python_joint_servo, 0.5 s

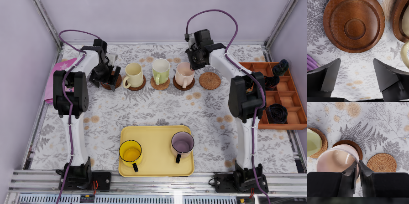R joints 16 128 107 -34 -3 -5, 520 -143 87, 54 22 -81, 38 -93 0, 6. L joints -3 128 102 -54 4 10, 441 273 37, 19 -7 -98, -25 -97 2, 78. Camera -187 14 954, 51 3 -86, 2 -100 -2
right.servo_j([0.278, 2.233, 1.873, -0.602, -0.055, -0.087])
right.gripper.move(0.006)
left.servo_j([-0.057, 2.230, 1.784, -0.935, 0.076, 0.175])
left.gripper.move(0.078)

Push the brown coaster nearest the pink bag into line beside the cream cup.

right.gripper.move(0.000)
left.servo_j([-0.055, 2.184, 1.799, -0.955, 0.067, 0.163])
left.gripper.move(0.079)
